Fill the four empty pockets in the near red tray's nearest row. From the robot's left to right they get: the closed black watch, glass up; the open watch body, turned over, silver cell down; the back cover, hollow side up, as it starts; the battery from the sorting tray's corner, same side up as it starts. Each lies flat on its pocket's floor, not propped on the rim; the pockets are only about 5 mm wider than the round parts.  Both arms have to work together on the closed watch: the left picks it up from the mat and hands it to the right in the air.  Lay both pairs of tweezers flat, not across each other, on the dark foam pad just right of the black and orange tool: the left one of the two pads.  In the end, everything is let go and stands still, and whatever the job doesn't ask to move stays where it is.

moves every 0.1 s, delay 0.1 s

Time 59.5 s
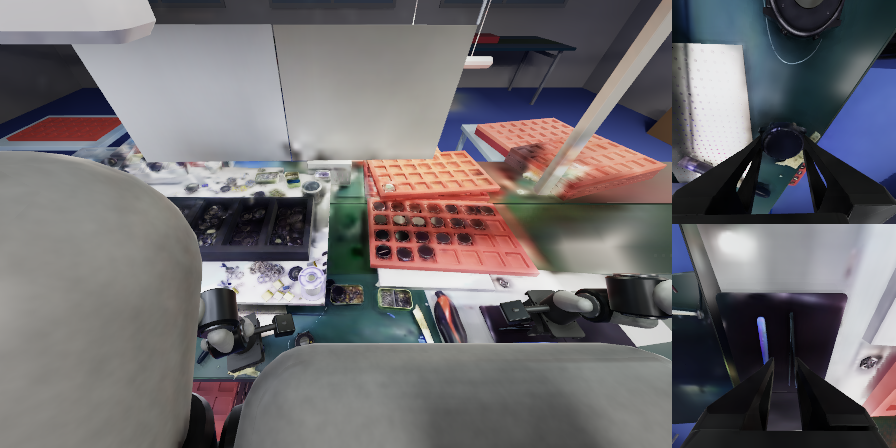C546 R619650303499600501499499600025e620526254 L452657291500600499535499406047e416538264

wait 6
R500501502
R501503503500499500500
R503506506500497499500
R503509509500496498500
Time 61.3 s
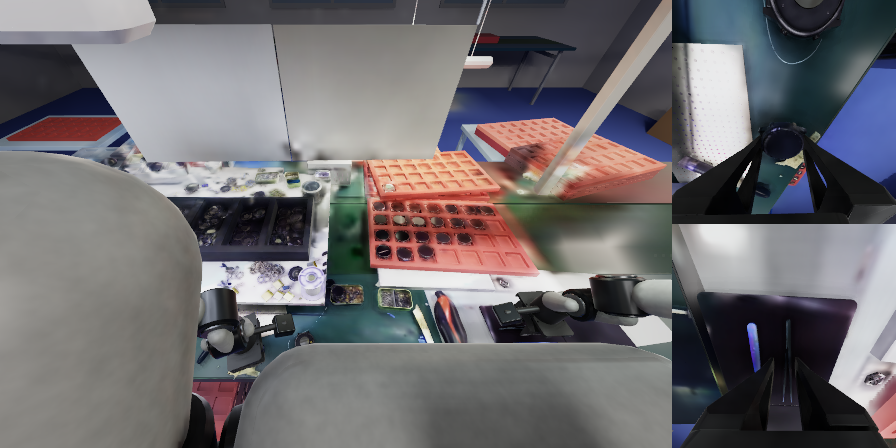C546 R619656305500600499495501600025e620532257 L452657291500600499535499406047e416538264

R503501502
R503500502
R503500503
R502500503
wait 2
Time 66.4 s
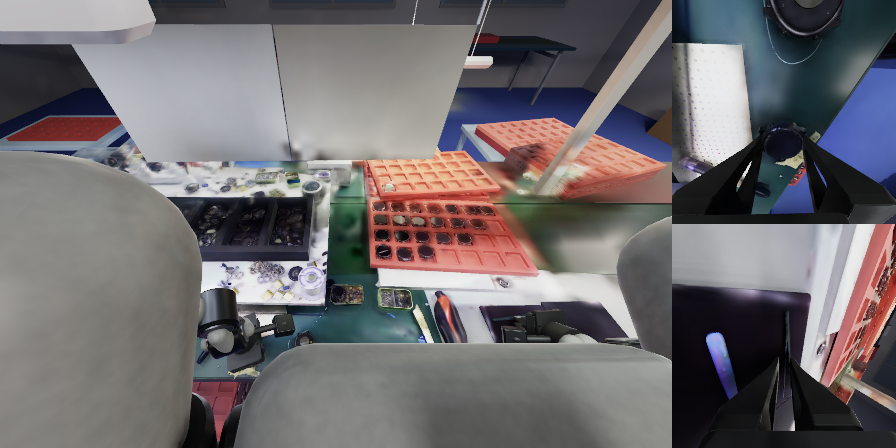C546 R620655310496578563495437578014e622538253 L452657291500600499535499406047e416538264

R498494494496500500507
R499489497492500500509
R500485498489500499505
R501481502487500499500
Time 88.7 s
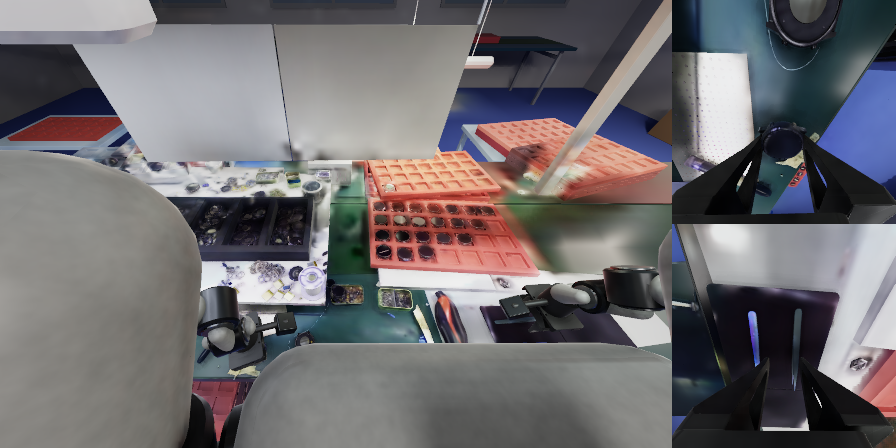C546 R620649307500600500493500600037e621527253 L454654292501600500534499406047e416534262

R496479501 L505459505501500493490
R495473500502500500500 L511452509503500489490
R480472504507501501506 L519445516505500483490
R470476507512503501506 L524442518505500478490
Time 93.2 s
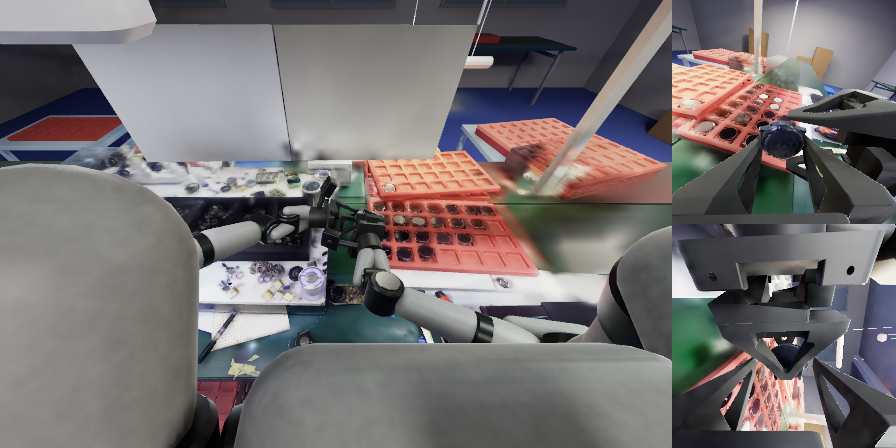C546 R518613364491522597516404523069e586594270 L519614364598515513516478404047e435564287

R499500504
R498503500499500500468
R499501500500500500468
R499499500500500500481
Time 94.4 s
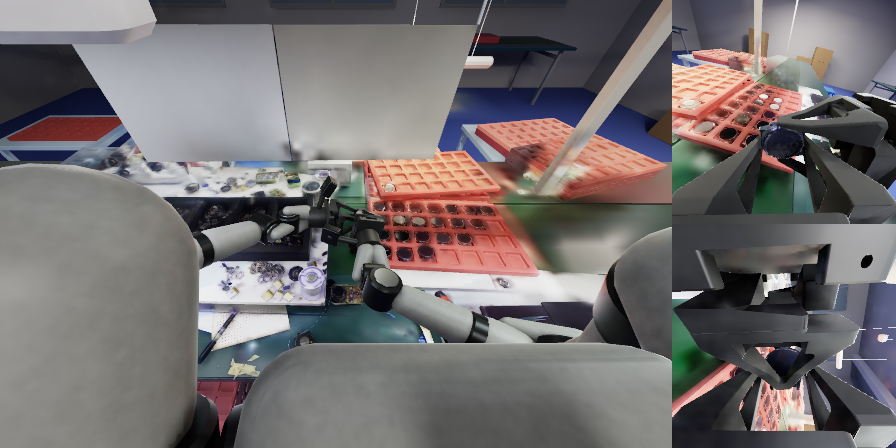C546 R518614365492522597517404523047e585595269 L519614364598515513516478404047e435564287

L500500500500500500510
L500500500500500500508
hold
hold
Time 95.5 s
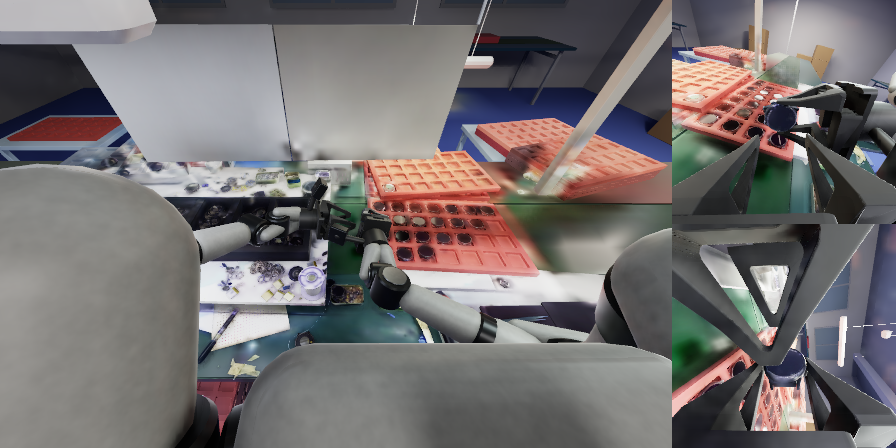C546 R526615367493522597524406523047e587597263 L509612360598516513516478404056e428559282

R530509496498507516490e497519463 L469494460
R529511493497508520490 L468499449499499501500
R529512493497508521490 L470500449498499507500
R530509495498508520490 L471498456499499512500
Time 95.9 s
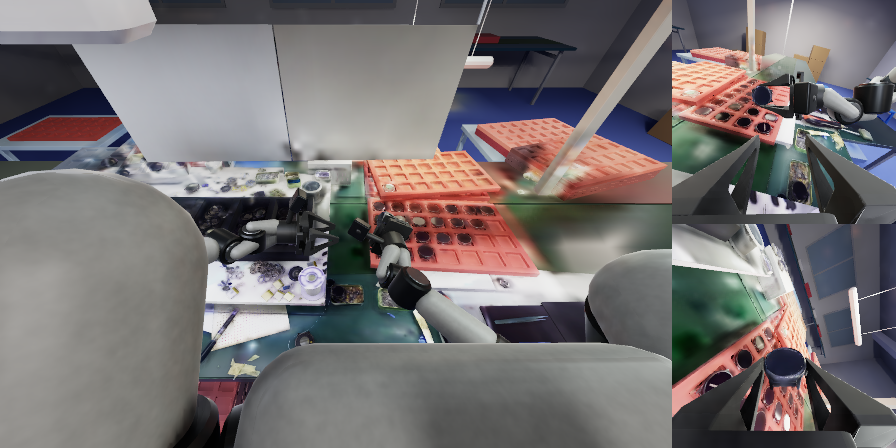C546 R537619366498525597547415523047e586602253 L499613343598518512516476404056e420550273

R530508495498509520490e483515466 L475495463500500518500
R530508495498509521490e477516466 L477493470501500523500
R527511494497508522490 L479494471500500525500
R529510495497508521490 L481495471500500525500
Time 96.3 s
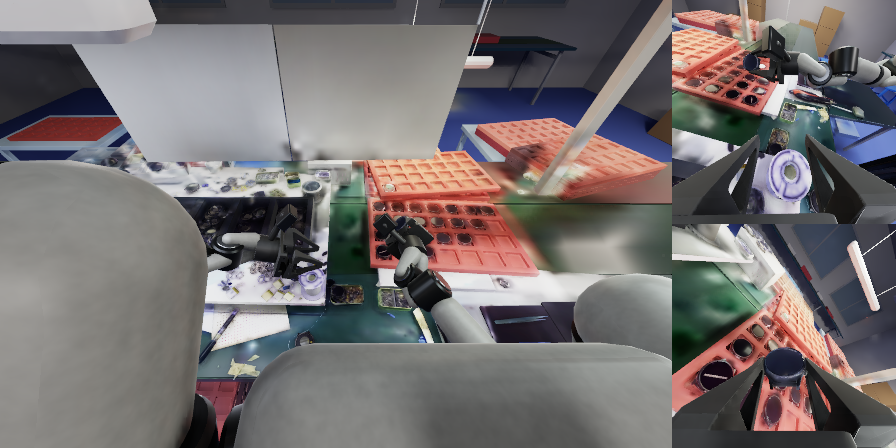C546 R550623365502529596571432519047e580607242 L491613328588546510521481404056e415534263

R530508496497509521490 L484500469500500526500
R529507497498509521490e474508483 L487502469500501526500
R529507497498509521490e473508485 L490504468499501525500
R530507496498509521490 L491505469499500524500
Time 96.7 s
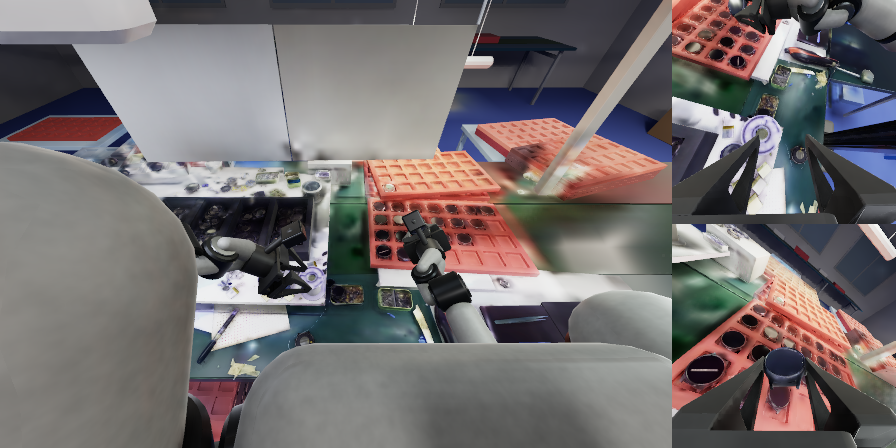C546 R563626364505534594589455511047e573610236 L485616314566575506525486404056e415522255

R530506497498509521490 L493506467499501524505
R530506497498509520490 L494506468500501525505
R531507497498509520490 L496510474500502525505
R533509496497509520490 L499514479499502524500
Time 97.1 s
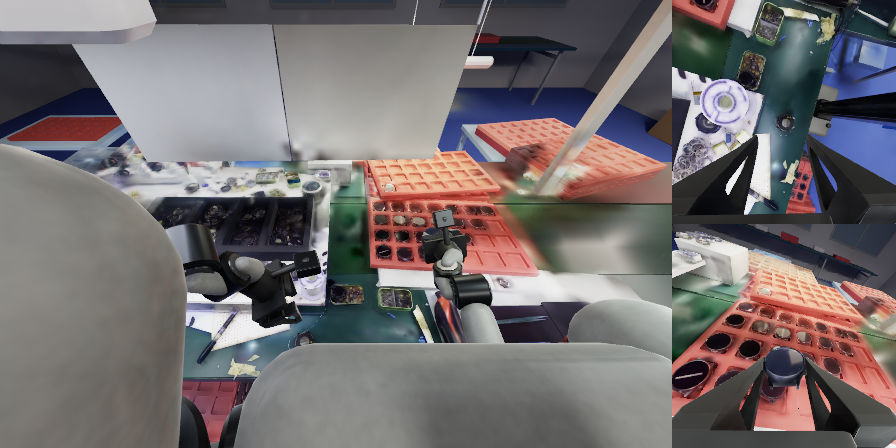C546 R575629364506538592598482501047e565612234 L479621300534594504529493405060e416521256

R534514495497507516490 L507521490498503522500
R533516495498505512490 L512527495497503521500e518538561
R525521496498503506490 L512530499497502515500e521539553
R516521498 L509527502499503511500
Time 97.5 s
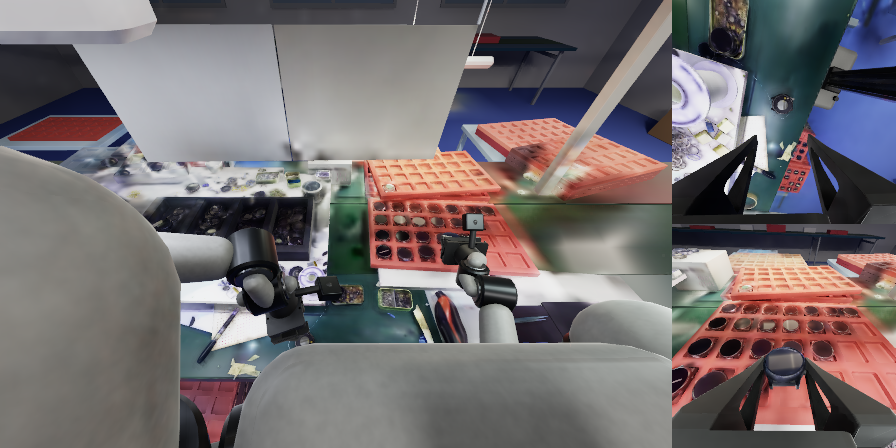C546 R588635362507543590600499493047e561612235 L481631298506600500527499404061e420531270

R507514500 L506519499499501505500
R504509500 L503512500
R502502501 L503504501
L500501502
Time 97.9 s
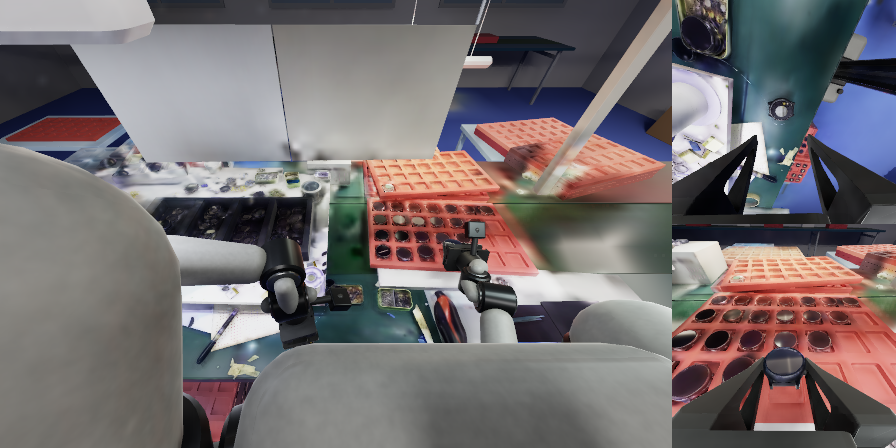C546 R589640362506543590600499494047e561612235 L481637297500600498527498404061e423538277

R502498500 L501499501
R502498500 L501498502
R502498500 L501498502
L502498501
L501498501
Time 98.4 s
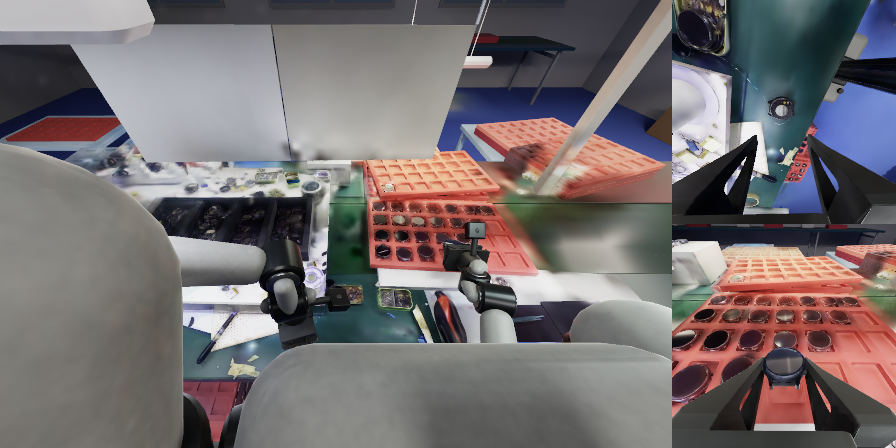C546 R589639362506543590600499494047e561612235 L481637298500600499527499404061e423539277

L502499501
L501499500
hold
hold
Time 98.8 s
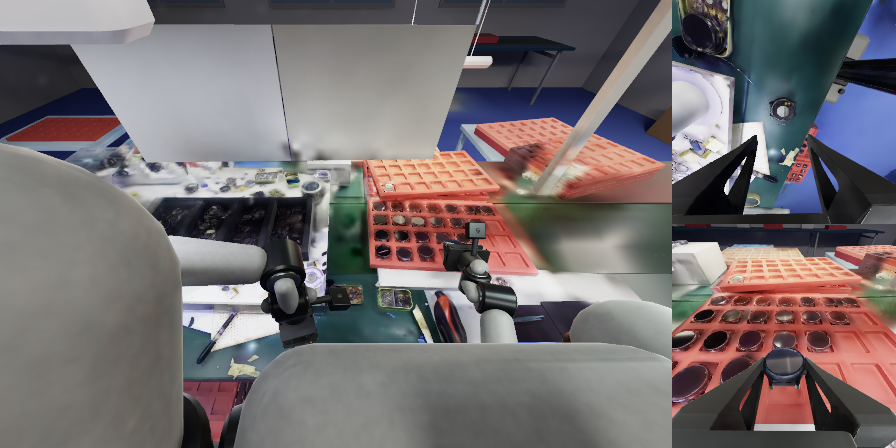C546 R589639362506542590600499494047e561612235 L482637298500600499527499404061e423539277

hold
R500501500 L500503500
R500503499 L500506500
R500507498 L501514499
R500510498 L502520500500501501500
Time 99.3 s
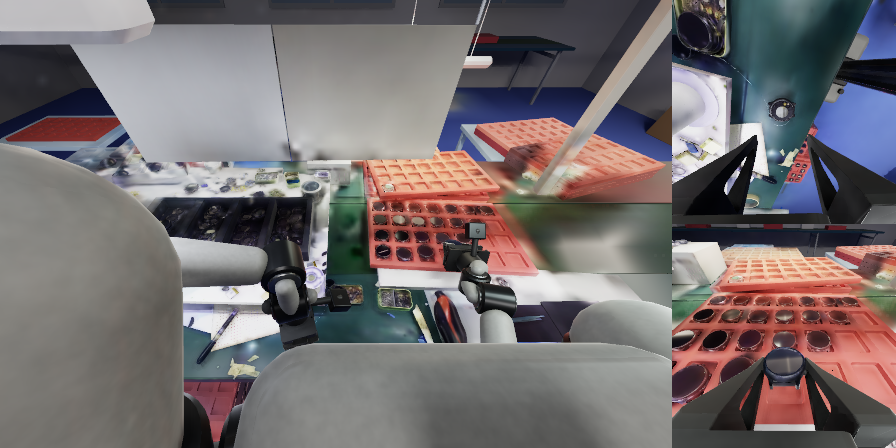C546 R589640362506542591600499494047e561612235 L482639297500600499528499404061e424541278

R500513497499500501490 L502522499
R500514496 L503520499
R501512497 L501515499
R500511498 L501511500e499512497
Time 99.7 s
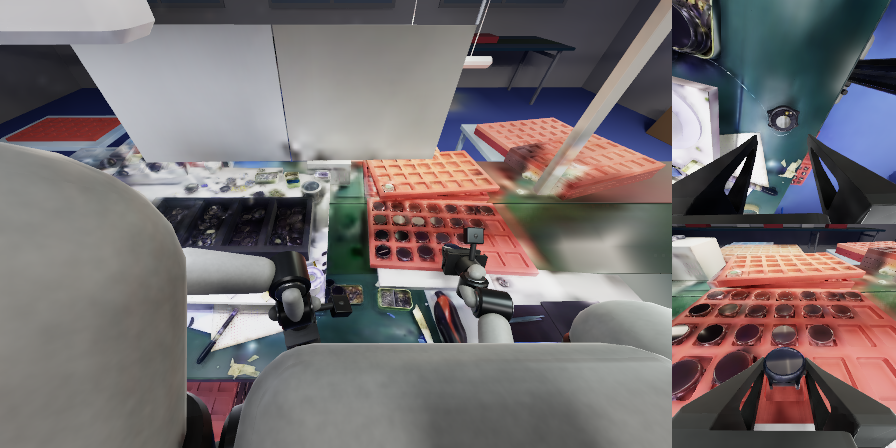C546 R589645361506542590600500494047e561612235 L482646298500600499527499404061e425546279

R500508498 L501505500e497509496
R500506499 L500502498
R500504499 L501499496
R499503499 L500500498
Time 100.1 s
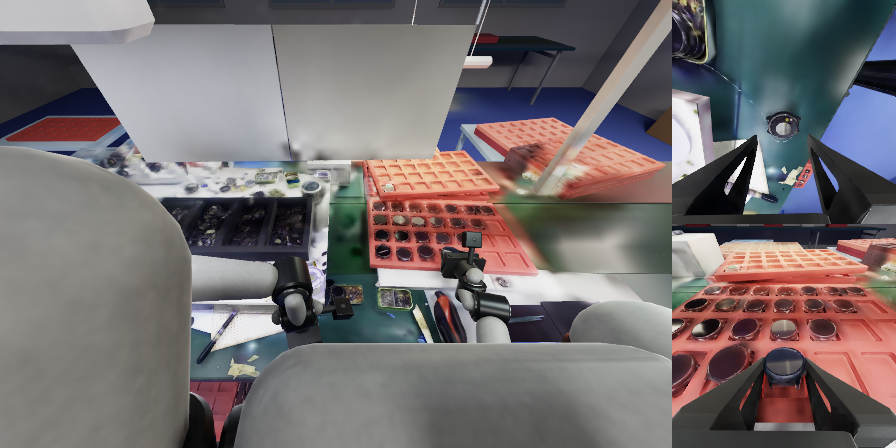C546 R589648361506543590600500494047e560613235 L483648298500600500526500404061e425549279

hold
hold
hold
hold
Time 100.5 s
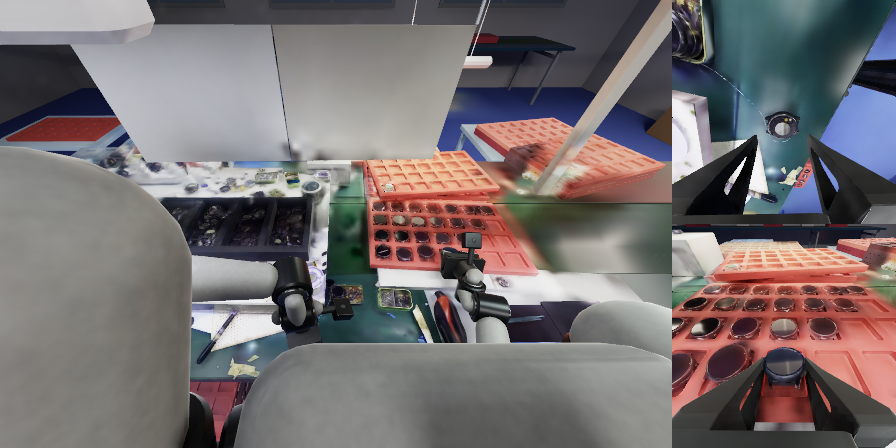C546 R589648361506542590600500494047e560613235 L483648298500600499526499403061e425549279

hold
R500500500500500500514
R500500500500499500508
R500500500500499500505
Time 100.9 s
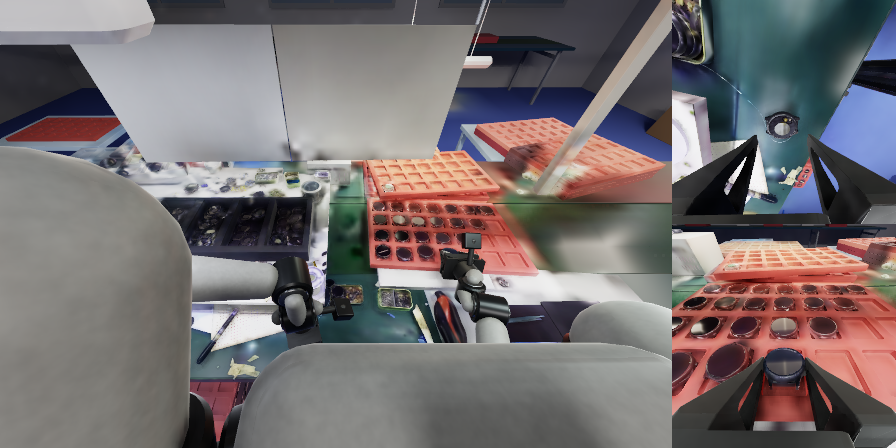C546 R589648361505542590600500494056e560613235 L484648298500600499526499403061e425549279

hold
hold
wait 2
R501497501 L499501500
R501495501 L499502500
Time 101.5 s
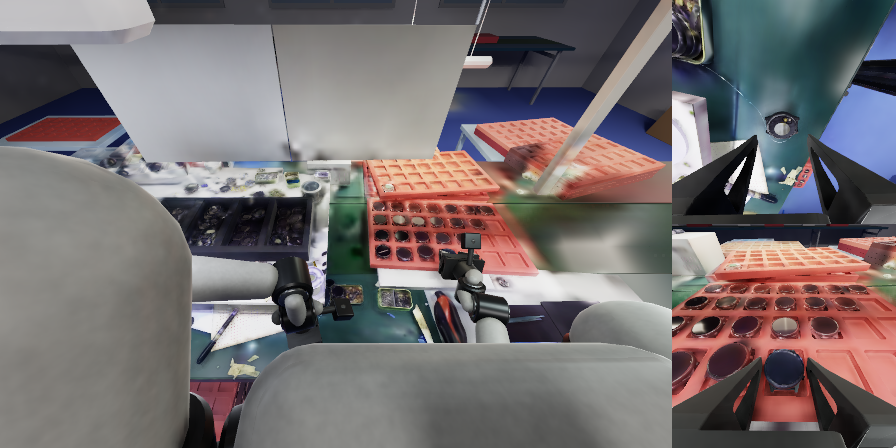C546 R589648361505543590600500495055e560612235 L484648298500600499526499403061e425549279

R501490500 L497506499
R500486500 L496509499
R500479501 L495513499
R500478500 L497514499500501500500
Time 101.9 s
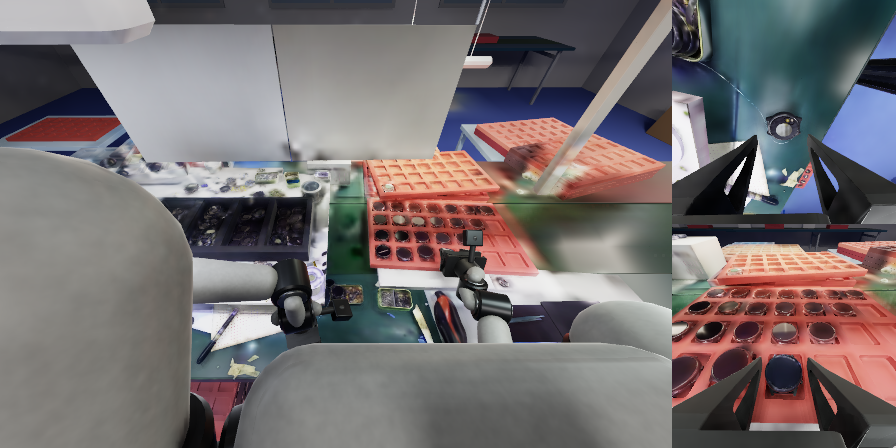C546 R589644361505542591600500495055e561612235 L482650299500600500526500403061e425550279

R501476500 L498515498
R501477500 L499515497e500512496
R500483500 L501513497e499513496
R500488500 L501511497
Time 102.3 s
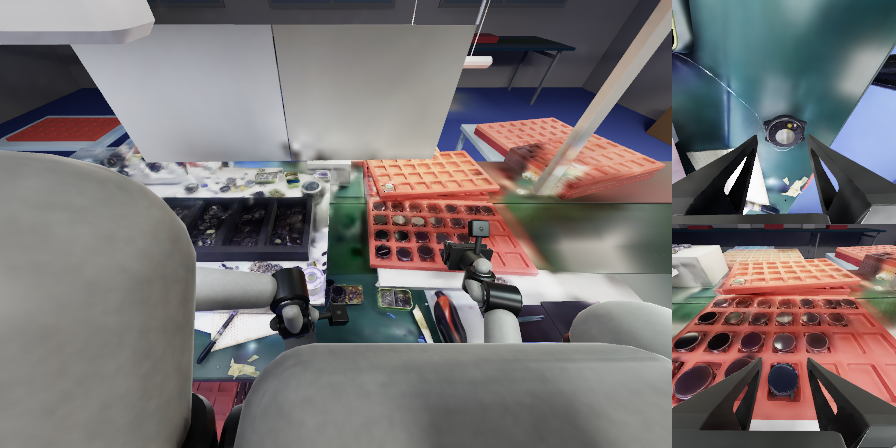C546 R589635361505542590600500494055e561612235 L482656297500600499525499403061e425553278

R500494500 L499507499
R500496500 L498505501
R500498500 L500502501
L500501501
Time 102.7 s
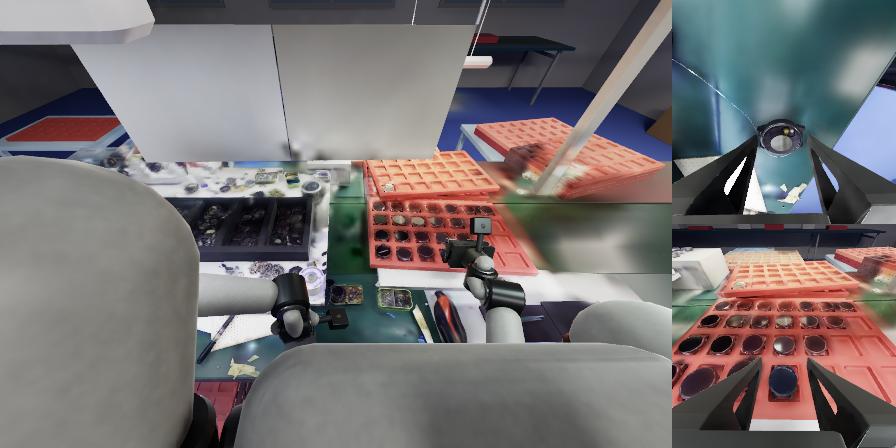C546 R589634361505542590600500494055e561612235 L481658297500600499525499403061e426555278

L499501502
L500501502
R500498501
hold
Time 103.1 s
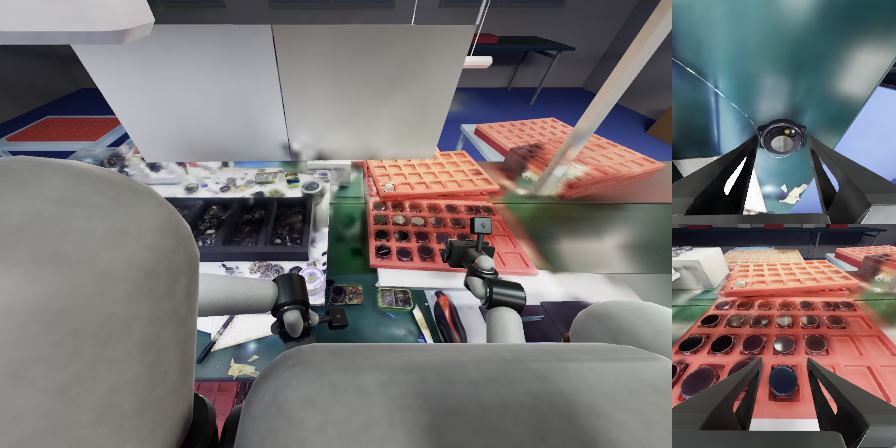C546 R589634361505543590600500494055e562612235 L481658297499600499525499403061e426555278

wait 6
L501499500
L501499500
L502499501
L502500501
hold
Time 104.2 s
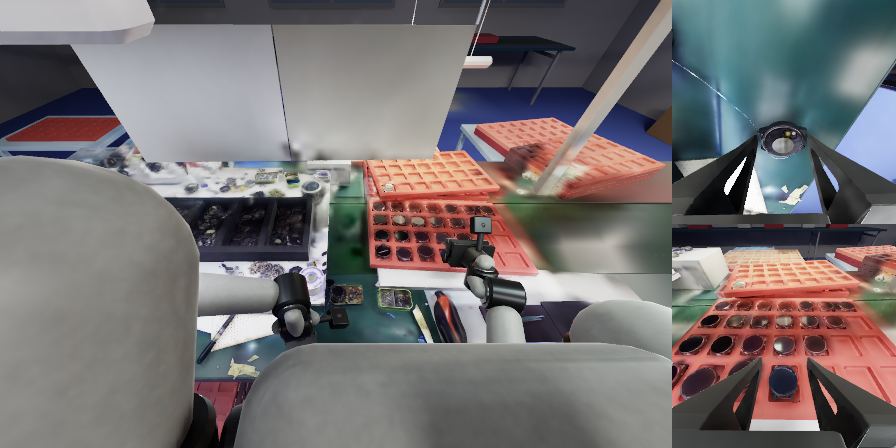C546 R589634361505543590600500494055e562612235 L482658298500600499525499403061e426555278

L500500499
Le498503496
Le498503496
hold
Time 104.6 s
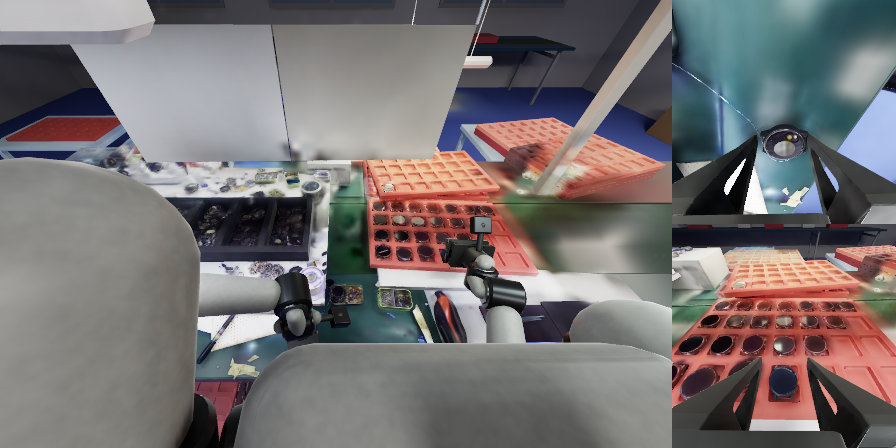C546 R589634361505543590600500494055e562612235 L482658298500600500525500403061e426556278

L501499497
L501498498
L501498499
hold
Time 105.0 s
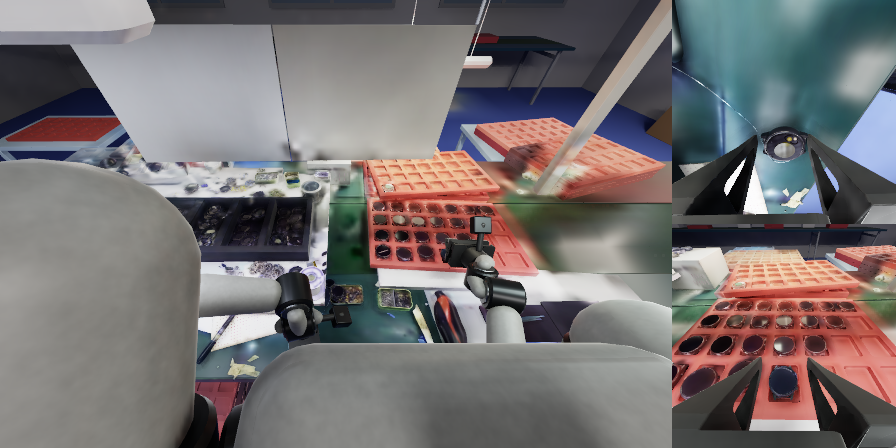C546 R589634361505543590600500494055e562612235 L483658298501600500525499403061e426557278

hold
hold
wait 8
L500499500
L500499500500500500476
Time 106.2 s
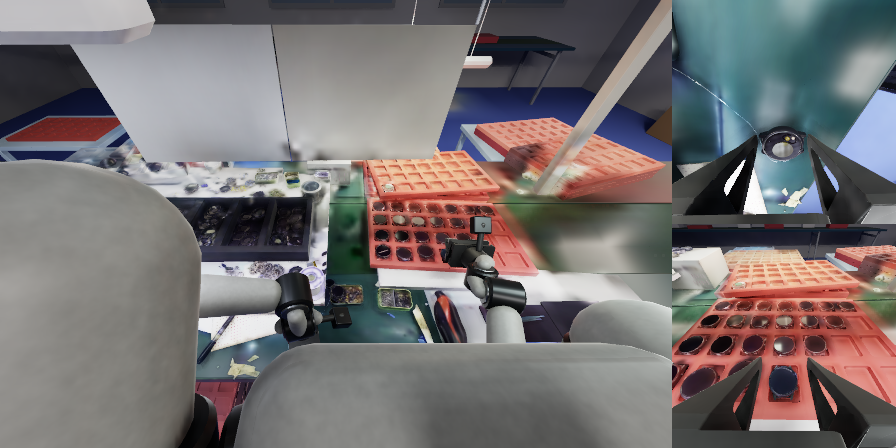C546 R589634361505543590600500494055e562612235 L483658298500600499525499403061e426557278

L500499500500500500476
L500499500500500500486
L500499500500500500492
L500499500500500500492
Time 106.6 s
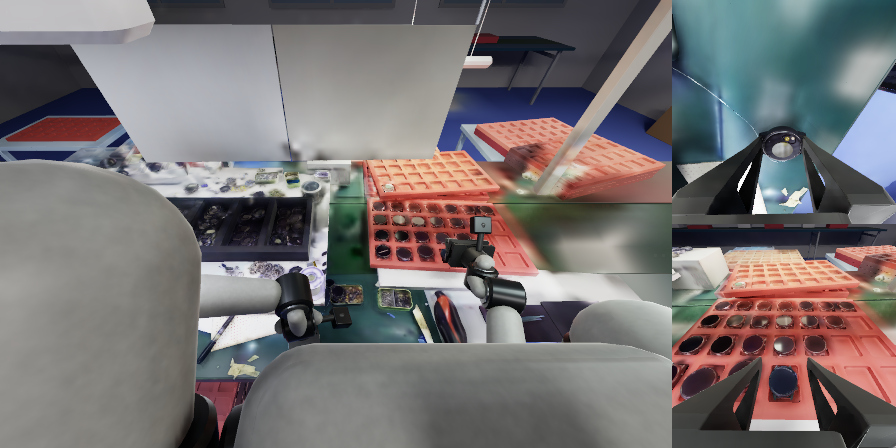C546 R589634361505543590600500494055e562612235 L483658298500600499525499403045e426556278

L500499500500500500492
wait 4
L500494501
L500490500
L500480500500500499490
L500472502
R498497497500499503500 L502465503503501494490
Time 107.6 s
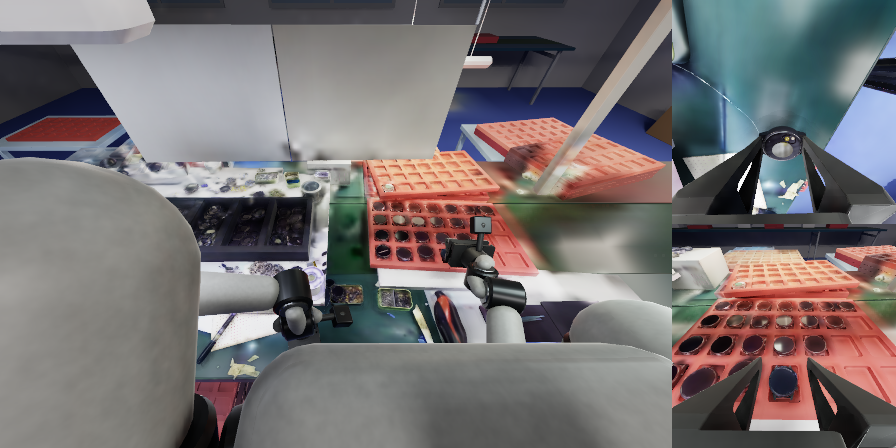C546 R589634361505543590600500494055e562612235 L483651297502600499525499403045e424552276

R495495494500497506500 L505463503506503490490
R490490488499493511500 L506461504509505485490
R485490482498490516500 L508461501510506481490
R482488480498488518504 L508459503511506480490
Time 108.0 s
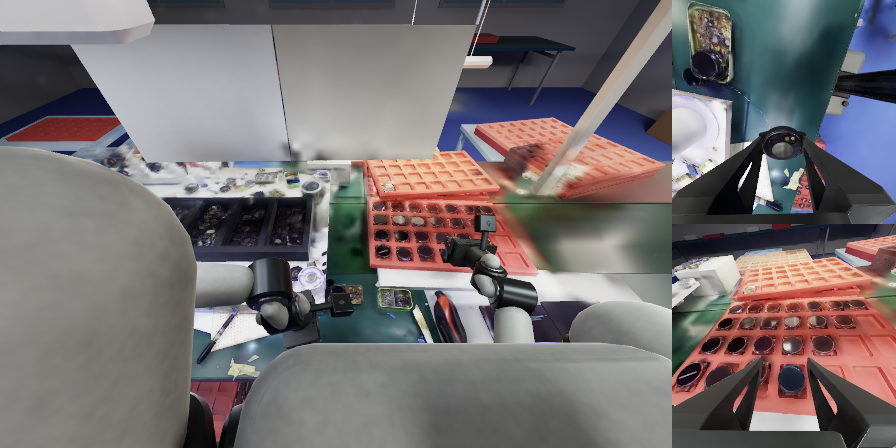C546 R585630358490543590599515503055e562612234 L488636298523597509519504402045e418537268

R481487479498488519500 L507460503511506480490
R480486479498488519505 L511462505510506479490
R481486479499488519500e509497492 L512465506510506479490
R480486479499487520500e511497493 L518471511510506479490
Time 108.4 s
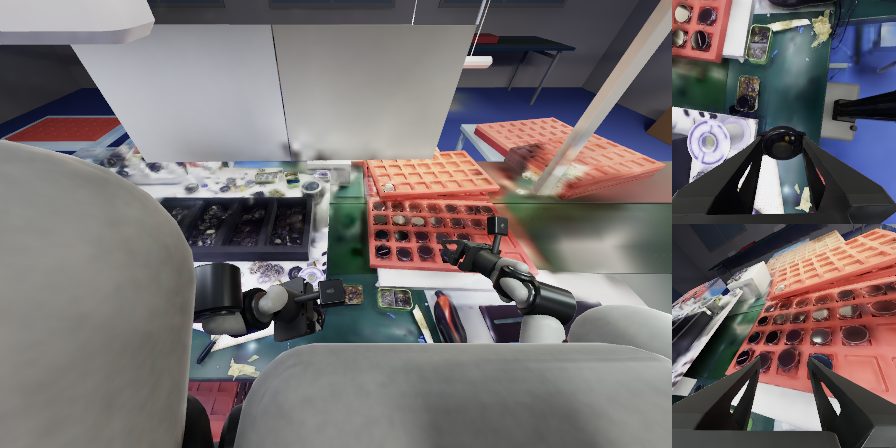C546 R577624349461537584587545521060e564612231 L495619301556581520512516402045e415524255

R481487478498487519500 L523477515509506479490e502496504
R480485479498487519500 L525484521509506479490e503508517
R481484480498487519500 L529482524510507479490
R482484480498488519506 L533481525511507477490
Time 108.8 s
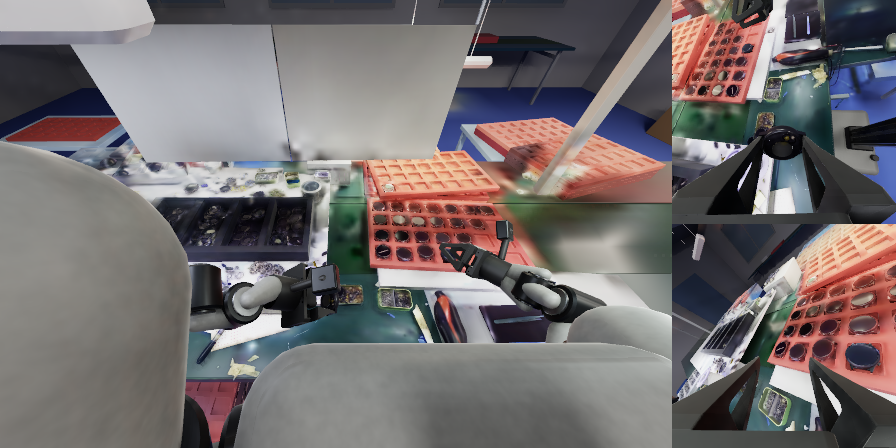C546 R570618342440528575569565532060e566611230 L503612308576561522509524403045e415525257

R482483481499488519506 L532484522509506477490
R483485480499488520505e513496496 L532486521508506477490
R483486480498488520500e515495495 L533484521508507477490
R483487479497487519500 L533484521508507477490
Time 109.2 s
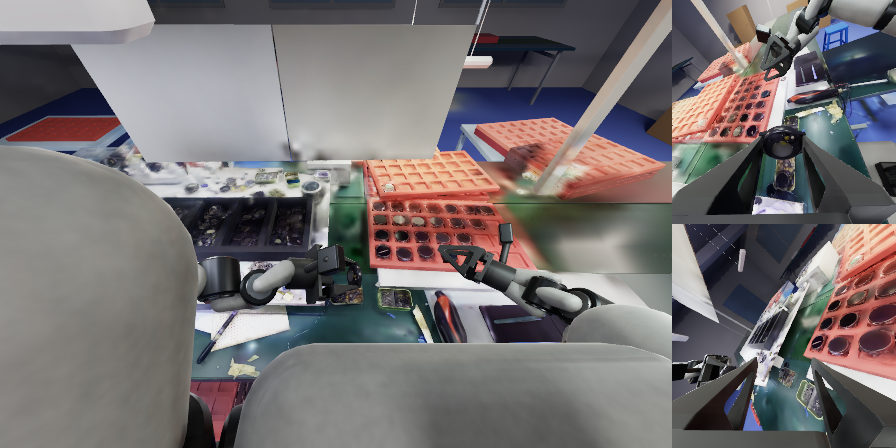C546 R561610333421506560538582542066e570610229 L517604318594528520509535407045e418540268

R483487479498487519500 L533484521508506477490
R484486480498488519500 L535484520506505481490
R483485479498488520500 L535484521505504485490
R481487483498489518500e510496494 L528485517503503491490
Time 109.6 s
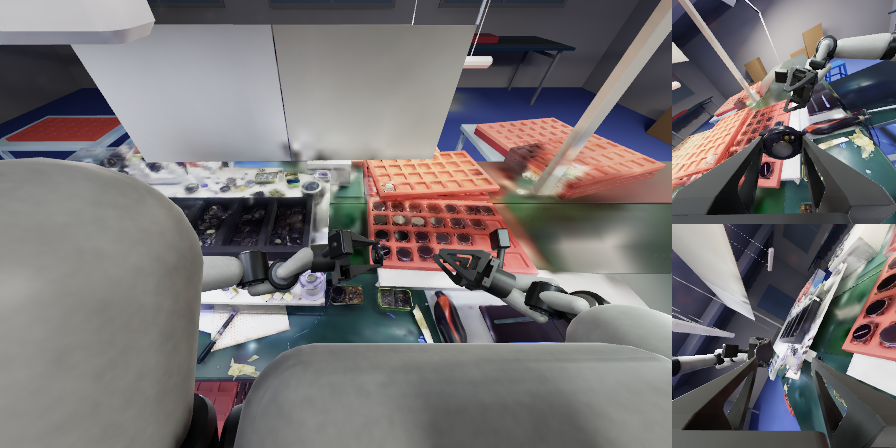C546 R555605326413488548512589544066e573609228 L528599326599506515512541409045e422551276

R480489487498491515500e510496495 L520489512501501495490
R480494497498495507500 L511495505
R480494505499498503500 L503499504
R483495507 L499501503
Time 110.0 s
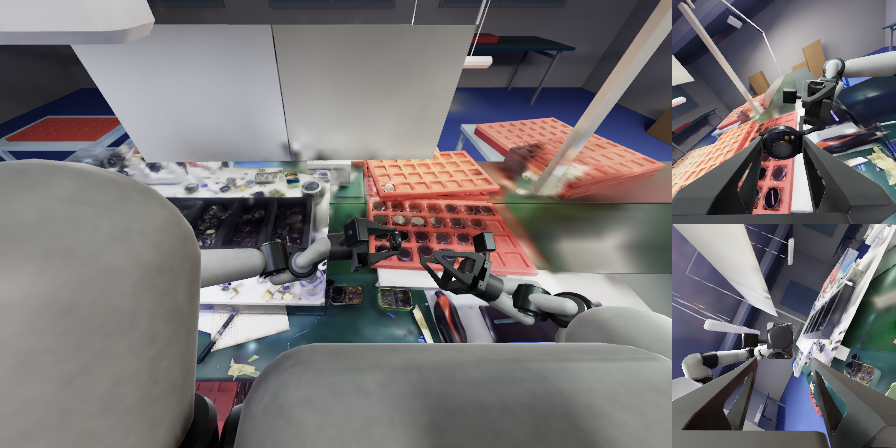C546 R547602324411477540495591541066e575609228 L534596329599501513512542410045e426556279

R488494506e503499501 L499501502
R494497503e508497497 L499501502
R499500502 L499501502
R501501502 L499500502
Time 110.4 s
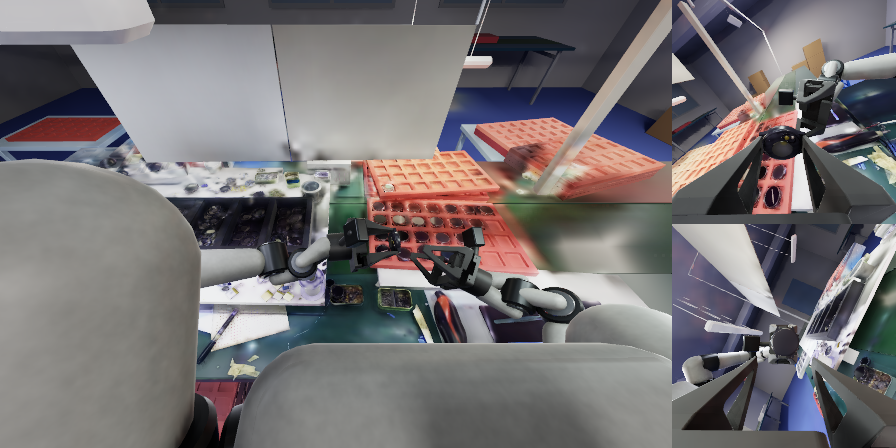C546 R544600324411476538493591542066e574609229 L533596329599501514512541410045e426556279

R501501503
R501501502
R501501502
hold
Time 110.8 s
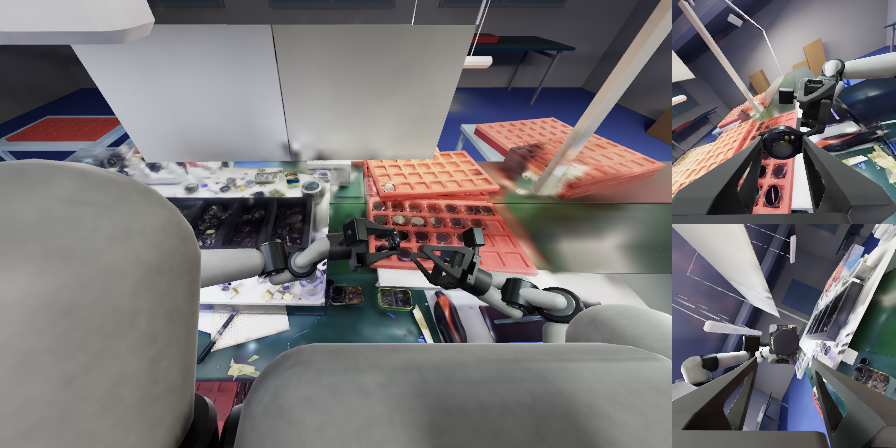C546 R544599325411476539494590542066e574609229 L533596329599501514512541410045e426556279

hold
hold
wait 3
R498498501
R496498502
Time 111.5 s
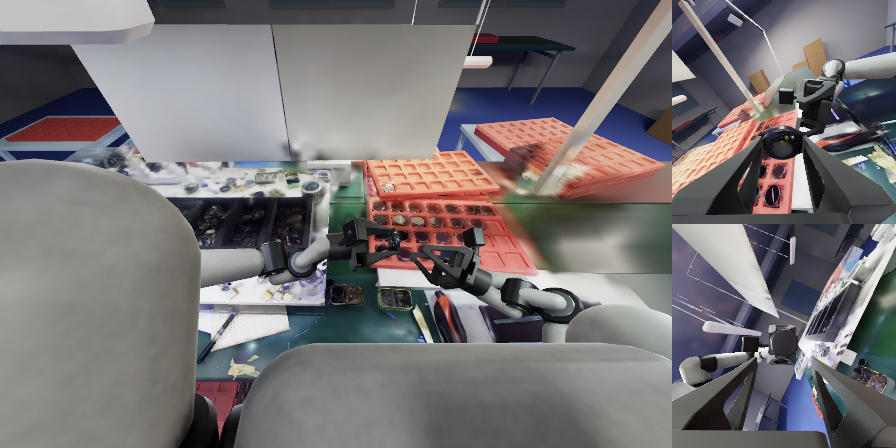C546 R544600325411476540495591542066e574609229 L533596329599501514512541410045e426556279

R491496503499499502500
R488494504498499502500e504499502
R485492505e507498502
R486494507
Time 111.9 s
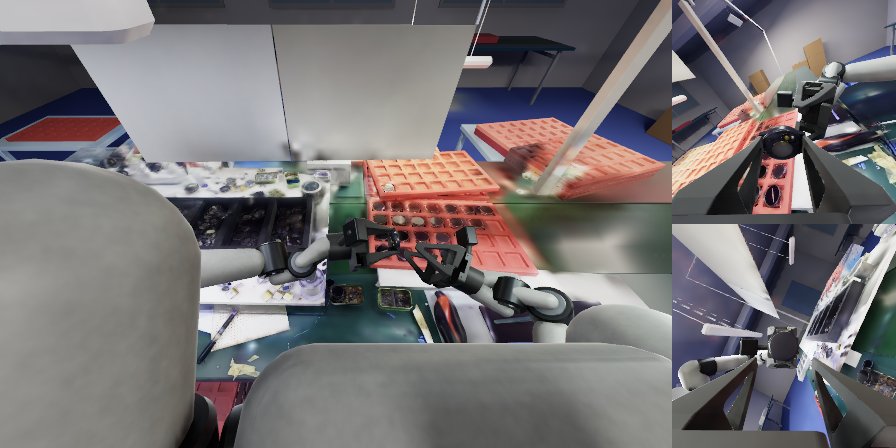C546 R539599326412476540493591540066e572610230 L533596329599501514512541410045e426556279

R485494507
R486491508
R489491508e507498504
R491491506e512496502
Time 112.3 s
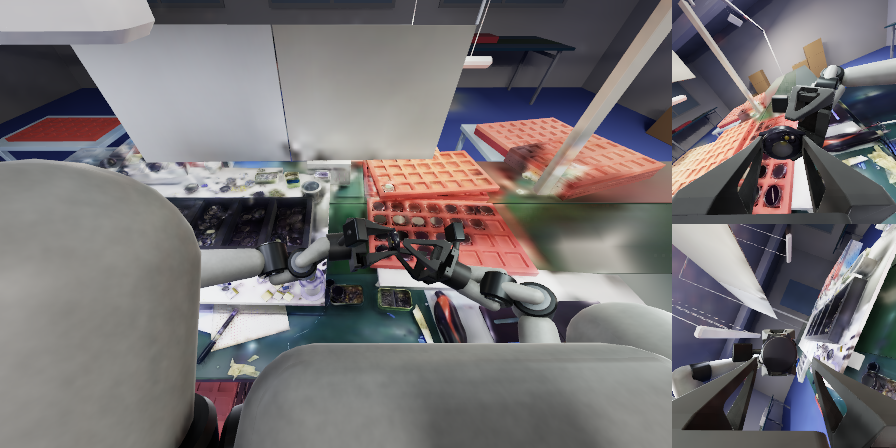C546 R533598329412475540492592539066e573610231 L533596329599501514512541410045e426556279

R495496503
R496497502
R498496502500500501471
R500496501500500501471e505498501
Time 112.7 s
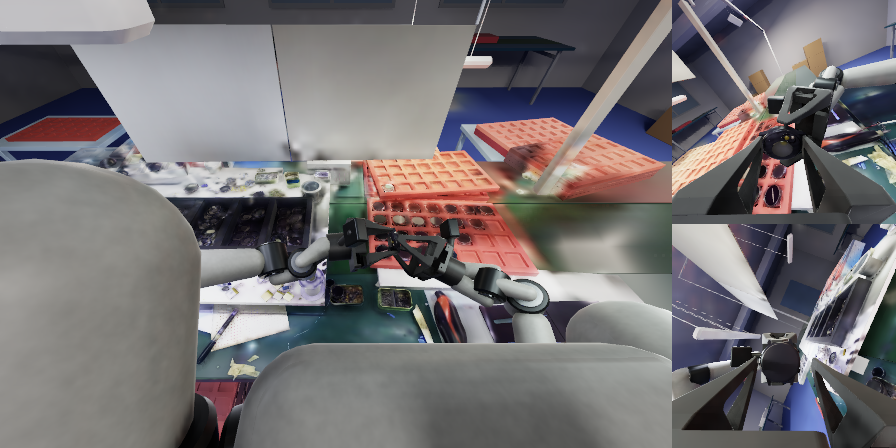C546 R532598330412476540493592539050e575609231 L533596329599502514512541410045e426556279

R501496501501500501483e506498501
R501497501501500500492
R501497501501500500492
R501497501500500500492
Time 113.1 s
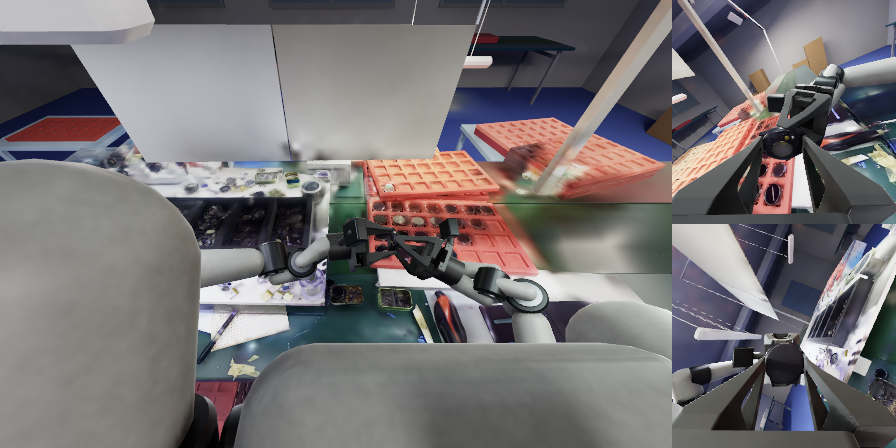C546 R532597330412476540492592539045e575609231 L533596330599502515513541410045e426556279

R500498500
R500498500
hold
R500498500
R500498500
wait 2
L500500500500500500514
L500500500500500500511
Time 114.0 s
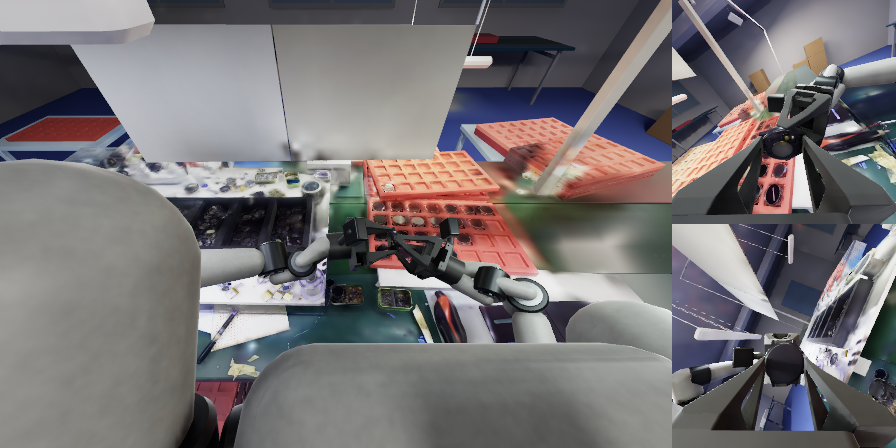C546 R532597330412476540492592539045e576609231 L533596330599502515513541410047e426556279

L500500500500500500509
hold
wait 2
R503501500 L495499499
R506500501 L491499498
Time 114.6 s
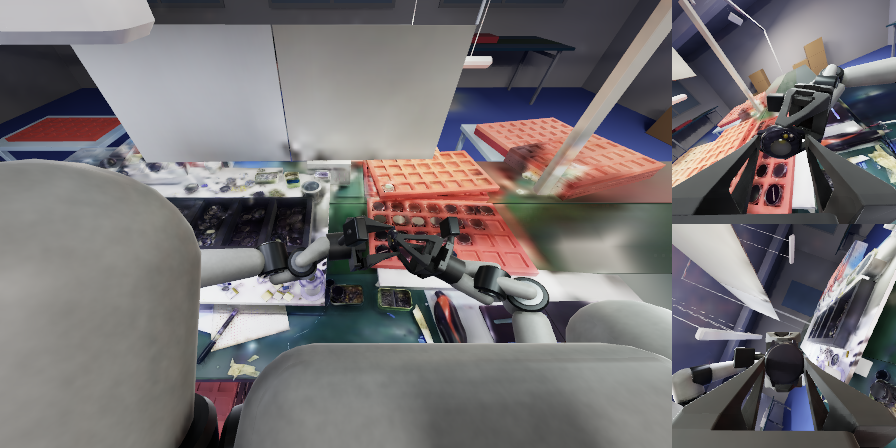C546 R532597330412475540492592539045e576609232 L533596329599501514513541410055e425555279

R514501503500500498490 L481499497
R520502503500500497490 L472501496499500501500
R525506506498502491490e522491503 L460504491497498504500
R526509507497503487490e524490503 L453506486495497506500
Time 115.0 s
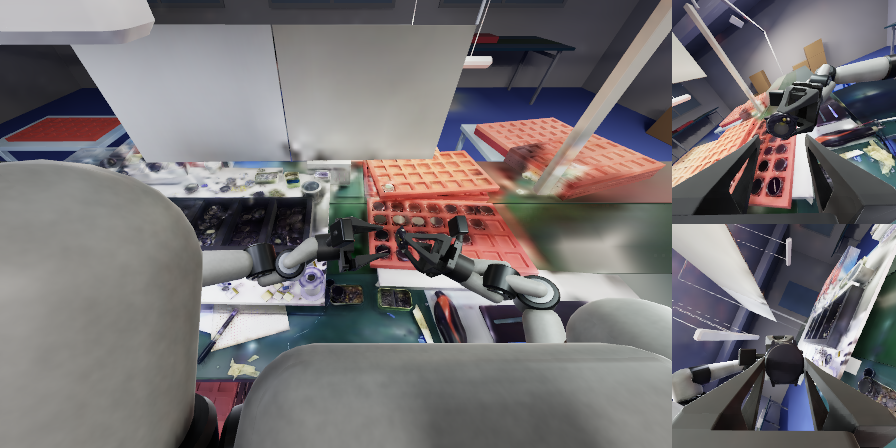C546 R539598332411480541497592539045e580608233 L524596328599502515513540409055e422550275

R529515511496505481490 L444510480492495509500
R529516513496506479490 L440510480492494510500
R528516512495506478490 L437511478491494510500
R529515511495505478490e522488506 L437511477491494511500
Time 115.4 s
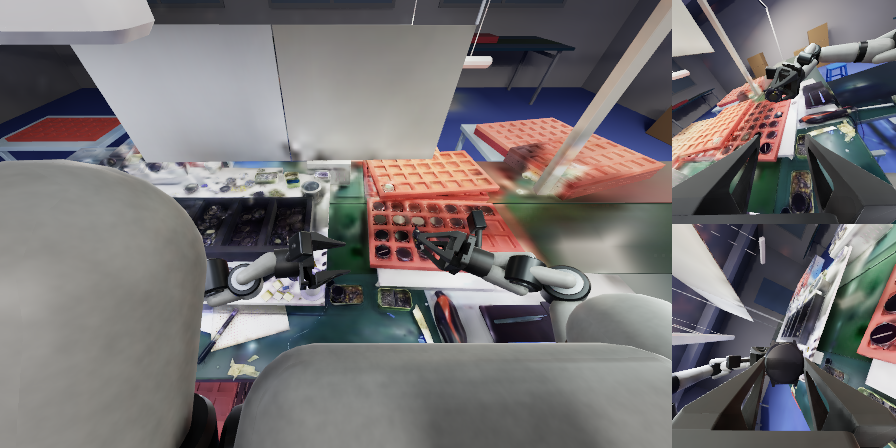C546 R551605337414511550530590531045e589604235 L498603318596518522516529406055e415537262

R529514511496505478490e525486506 L437511477491493511500
R531516512496506477490 L438510478491493510500
R532515514497507478490 L437511478490493510500
R532514514496507478490 L435512477490493510500
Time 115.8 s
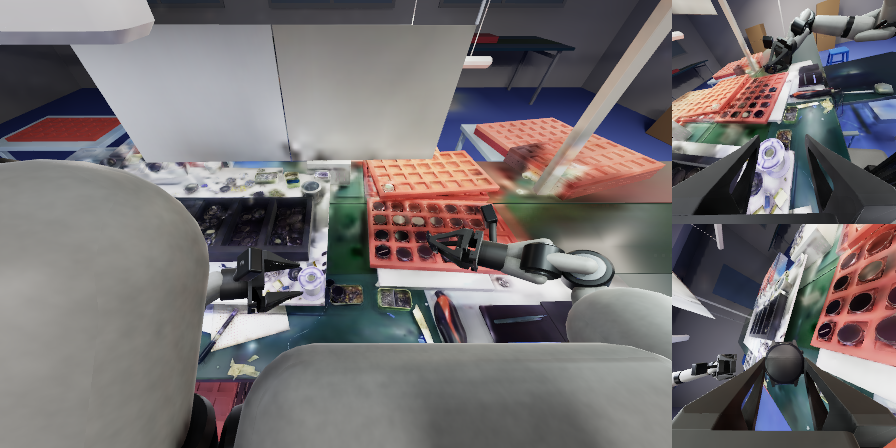C546 R561611341424536554555580524045e594600237 L478607310591532526520520404055e413526252

R532515513496507478490 L435512477490493510500
R532515512496506477490e518486509 L436512476490493510500
R531516511495506477490e518485510 L436512476490493510500
R531515513496506478490 L437514474489493509500
